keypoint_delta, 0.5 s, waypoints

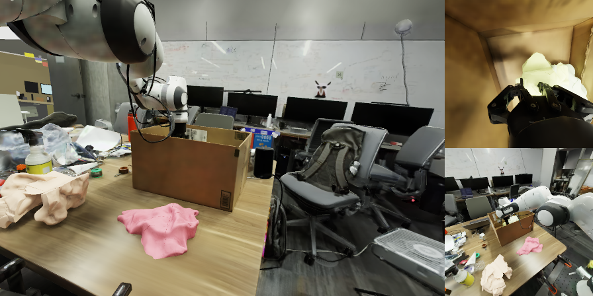R -188 265 826, 1 100 7, 43 -7 90, 36. Camera 412, 2 25 97, 100 -8 0

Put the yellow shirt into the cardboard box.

R499497503516498534485503469
